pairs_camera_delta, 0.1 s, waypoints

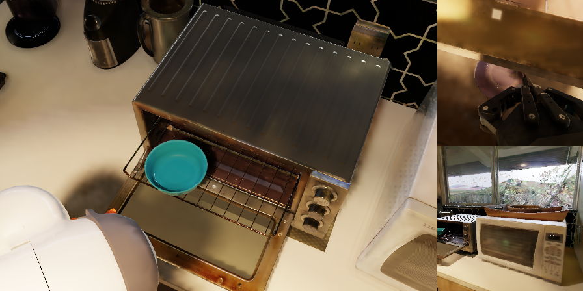R -377 331 1040, 12 57 81, -97 -11 22, 4. Camera 1145, 0 -54 -84

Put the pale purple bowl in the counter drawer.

position x=-6 y=-1 z=+13 rotation rx=+0.8 ry=-0.3 rz=+1.4 grip=-3
